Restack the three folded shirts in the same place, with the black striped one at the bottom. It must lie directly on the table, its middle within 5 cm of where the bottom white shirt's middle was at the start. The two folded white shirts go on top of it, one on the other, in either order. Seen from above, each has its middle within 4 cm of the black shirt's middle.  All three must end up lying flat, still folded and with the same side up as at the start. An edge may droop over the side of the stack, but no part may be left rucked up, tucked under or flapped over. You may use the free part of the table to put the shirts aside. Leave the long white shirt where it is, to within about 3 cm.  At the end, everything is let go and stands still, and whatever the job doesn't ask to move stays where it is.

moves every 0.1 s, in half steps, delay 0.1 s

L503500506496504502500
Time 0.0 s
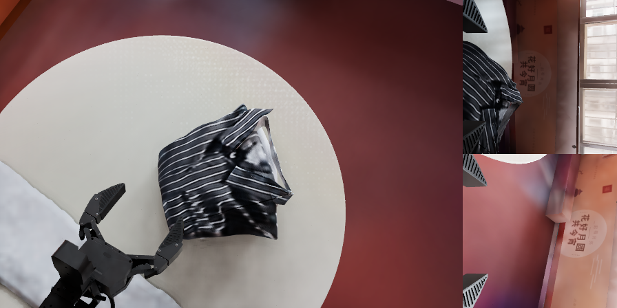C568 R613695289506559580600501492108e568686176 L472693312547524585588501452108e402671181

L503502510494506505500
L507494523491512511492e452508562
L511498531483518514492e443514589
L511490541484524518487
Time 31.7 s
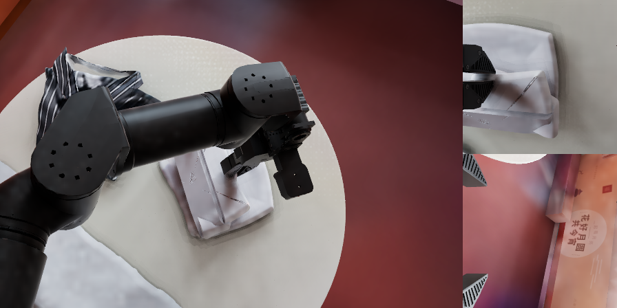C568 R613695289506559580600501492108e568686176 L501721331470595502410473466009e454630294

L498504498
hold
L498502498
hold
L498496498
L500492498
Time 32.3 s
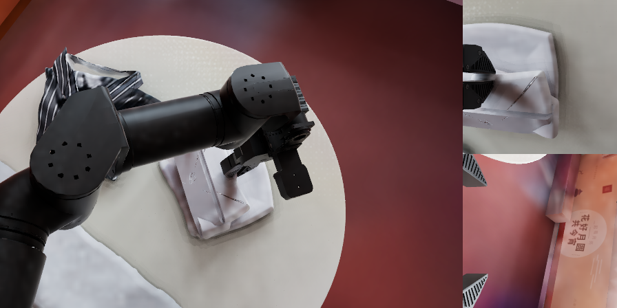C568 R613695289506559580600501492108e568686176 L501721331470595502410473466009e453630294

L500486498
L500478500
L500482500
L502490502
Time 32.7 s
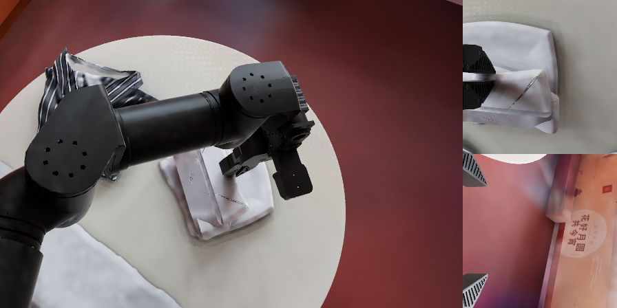C568 R613695289506559580600501492108e568686176 L501719331470595502410472467009e452629294

L502494502
L502496502
L500496500
L502496500
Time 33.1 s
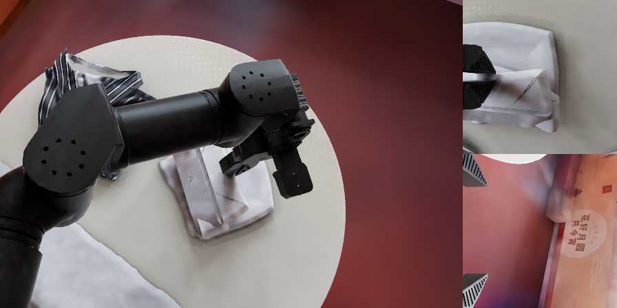C568 R613695289506559580600501492108e568686176 L501719331470595502410472466009e452629294

L502496500
hold
hold
hold
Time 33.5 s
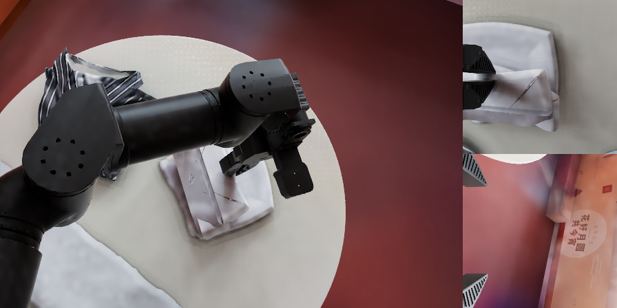C568 R613695289506559580600501492108e568686176 L501718331470595502410472466009e451628294

hold
L496492498502500496492
L492484497503500492492
L481468496508500481492
L477456490511500473492
L473440489512500466492
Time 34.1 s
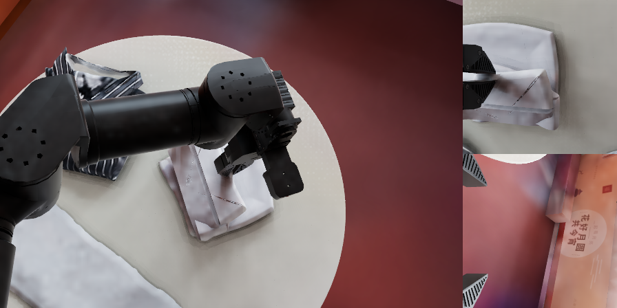C568 R613695289506559580600501492108e568686176 L498714330479598505408482464009e440625296

L478432484514500464492
L481422488514494466492
L483418488512492466492
L491416495512490466492
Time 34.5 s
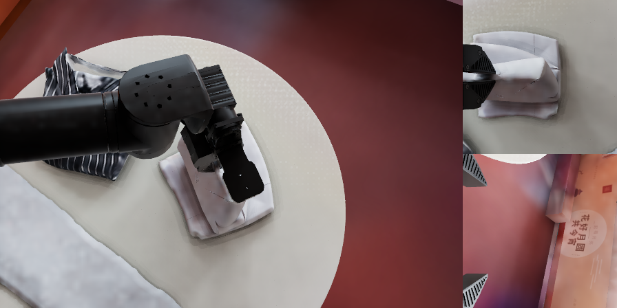C568 R613695289506559580600501492108e568686176 L493701328502599514409508460009e415619293

L492414499513488468492
L505414508513484472492
L510414517513480474492
L516418520512480479492
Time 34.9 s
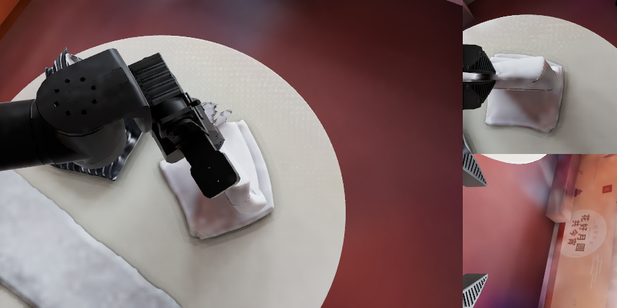C568 R613695289506559580600501492108e568686176 L492684329520595523417530452009e400616287

L515422523512482481492e483502490
L514442519510488485492e491506495
L507462511505490489492
L504484504502496496492
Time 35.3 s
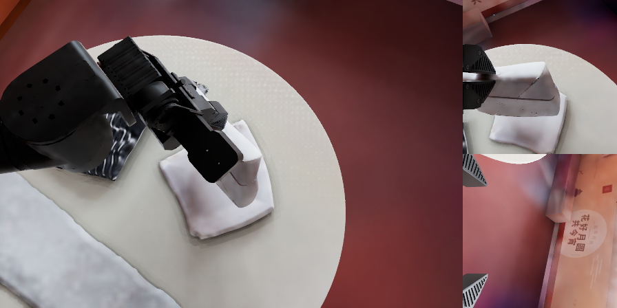C568 R613695289506559580600501492108e568686176 L494671333528590532428542445009e397616285

L502492504
L502498502
hold
hold
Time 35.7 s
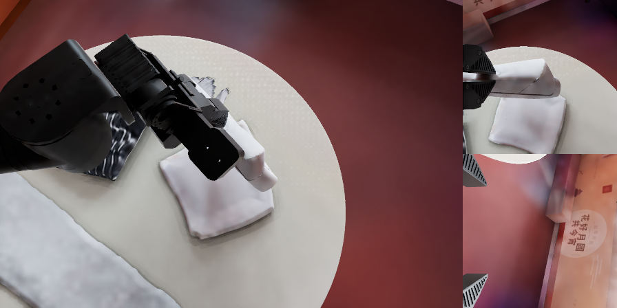C568 R613695289506559580600501492108e568686176 L494670333529590533428543445009e397615285

hold
hold
hold
hold
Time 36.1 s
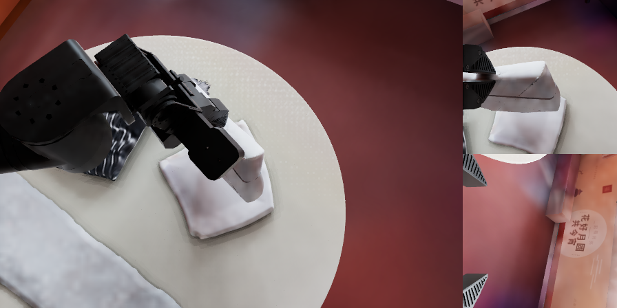C568 R613695289506559580600501492108e568686176 L494670333529590533429543445009e397615285

hold
hold
hold
hold
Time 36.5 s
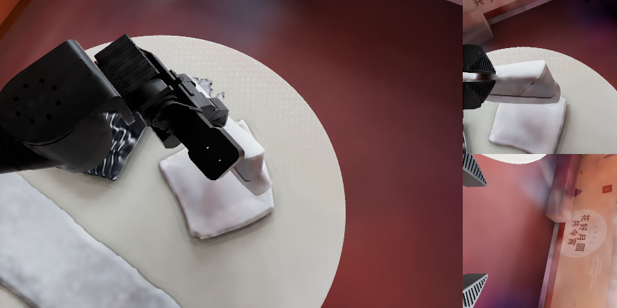C568 R613695289506559580600501492108e568686176 L495670333529590533429543445009e397615285

hold
hold
hold
hold
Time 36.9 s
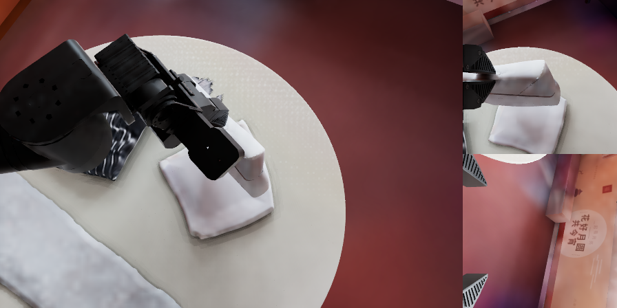C568 R613695289506559580600501492108e568686176 L495670333529590533429543445009e397615285

hold
hold
hold
hold
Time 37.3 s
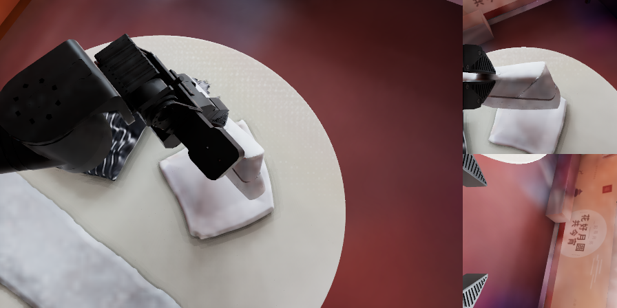C568 R613695289506559580600501492108e568686176 L495670333529590533429543445009e397615285

hold
hold
hold
hold
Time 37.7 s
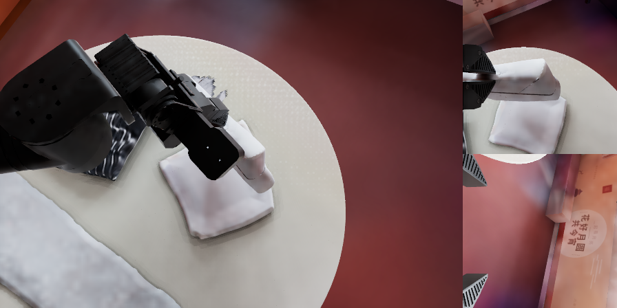C568 R613695289506559580600501492108e568686176 L495670333529590533429543445009e397615285

hold
hold
hold
hold
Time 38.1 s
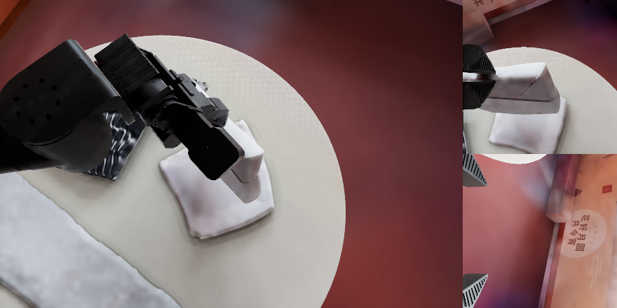C568 R613695289506559580600501492108e568686176 L495670333529590533429543445009e397615285

hold
hold
hold
hold
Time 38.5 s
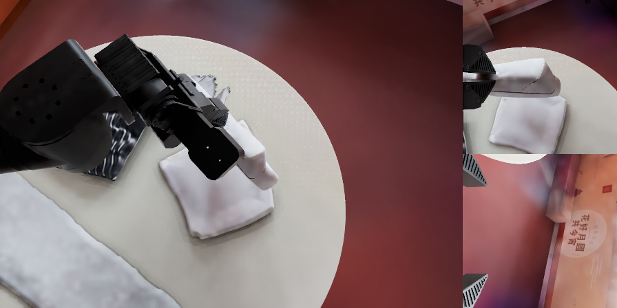C568 R613695289506559580600501492108e568686176 L495670333529590533429543445009e397616285

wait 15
L487500513502496498492
L475498525504492498492
L458500541504488498492
L451502550504486498492
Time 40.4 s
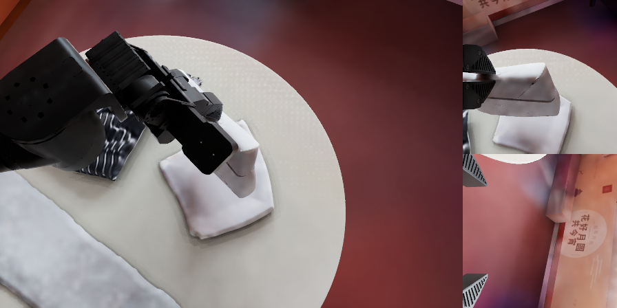C568 R613695289506559580600501492108e568686176 L492669336529589536431545444009e395616283

L446502554504484498492
L447502552504486496492
L445504552504486496492
L441504553504484498492
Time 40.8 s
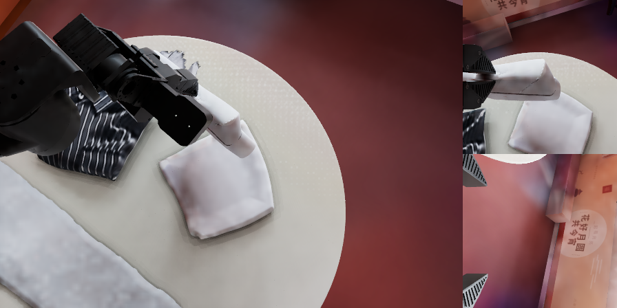C568 R613695289506559580600501492108e568686176 L482669347528587541438549439009e391616280

L460502537504488498492
L462502536504488498492
L453504545504486498492
L442502557504484498492e489516491
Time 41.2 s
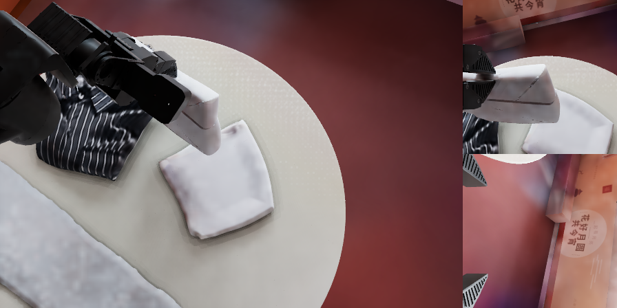C568 R613695289506559580600501492108e568686176 L473669355526585546445552435009e388617278

L460502539502490498492e493516493
L462504536502490496492
L452502543504486496492
L441502553504484496492
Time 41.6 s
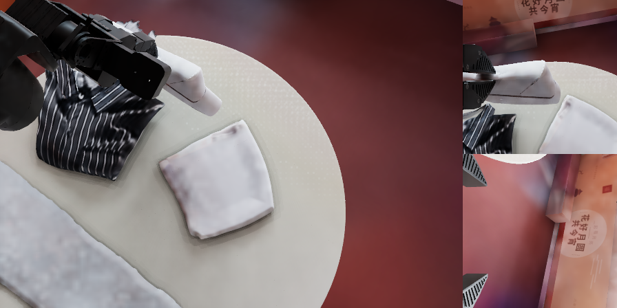C568 R613695289506559580600501492108e568686176 L465669364523583551451555432009e387619277

L460502537502488498492
L460502537502488498492
L455502545504488498492
L444502555506484495492
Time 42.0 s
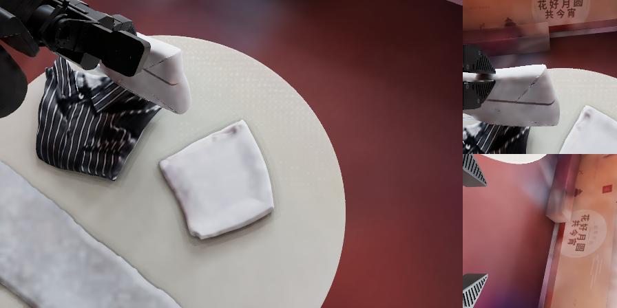C568 R613695289506559580600501492108e568686176 L456669373520581555459558429009e386619276

L460502539504488498492
L457508533502488498492
L448514536504488496492
L451514530502488498492
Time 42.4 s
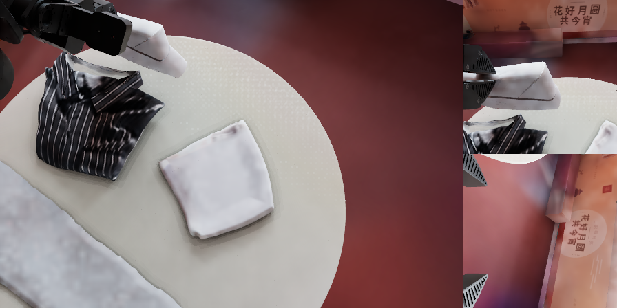C568 R613695289506559580600501492108e568686176 L447669381517579559466561428009e385620276

L460530498500492498492
L469546473502496498492
L475542473
L484538462
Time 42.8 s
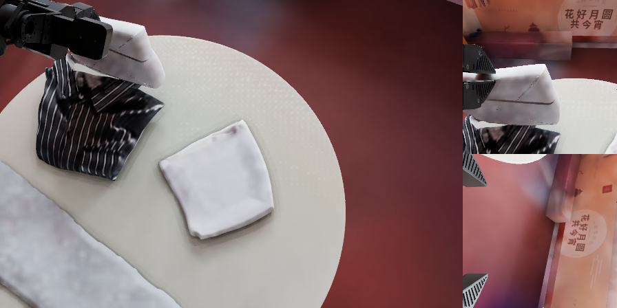C568 R613695289506559580600501492108e568686176 L439675382515577561471563428009e382621272

L484538449
L478542446
L482542444
L481540440
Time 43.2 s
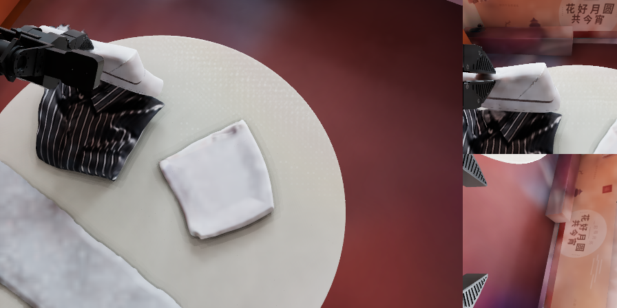C568 R613695289506559580600501492108e568686176 L435681373515577562471563428009e376622265

L479540442
L482542444
L479546442
L480546446
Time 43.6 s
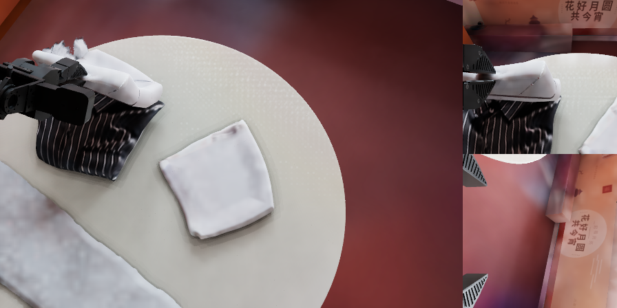C568 R613695289506559580600501492108e568686176 L431688363516577562471564428009e371621257

L482550448
L482556448
L483556452
L483558454
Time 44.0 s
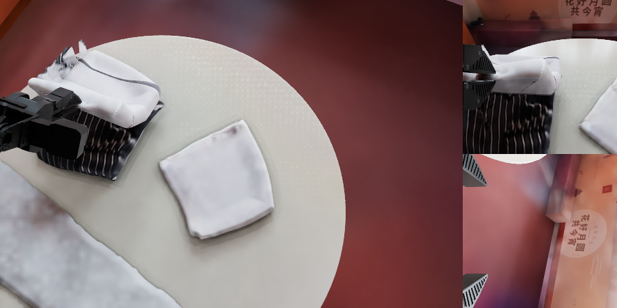C568 R613695289506559580600501492108e568686176 L428697353516577562471564428009e368620250

L483560452
L483558454e494486487
L485554457e497488494
L486550463
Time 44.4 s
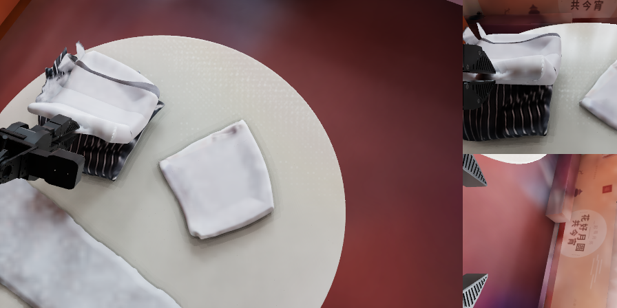C568 R613695289506559580600501492108e568686176 L425707346516577562471564428009e366619247

L486546467
L489542473
L492536479
L492532481
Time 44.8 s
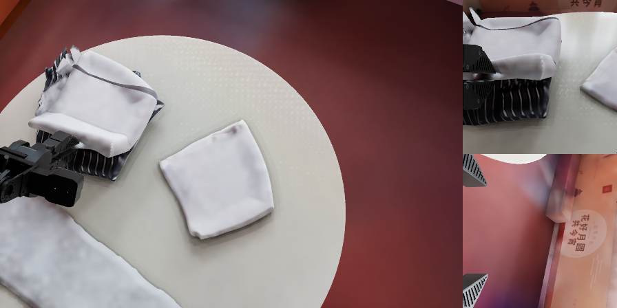C568 R613695289506559580600501492108e568686176 L423715341516577562471563428009e366619246

L492526485
L493520489
L493518491496500502508
L495518489
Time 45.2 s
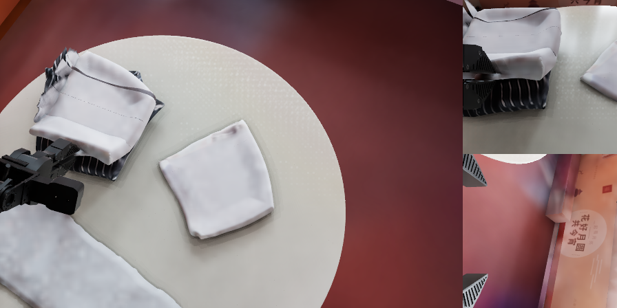C568 R613695289506559580600501492108e568686176 L423717340516577562471563428010e366619246

L494520487
L495516489
L495508492498498500514
L497502494498498500509
